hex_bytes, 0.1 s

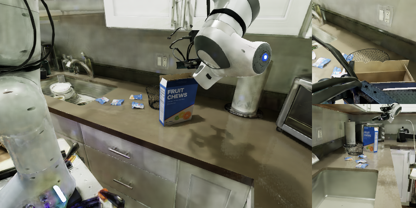R 133 175 701, -33 26 91, 94 0 34, 88. Camera 498, 1 46 89, 100 -1 0

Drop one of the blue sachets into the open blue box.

8018017FB800800800014
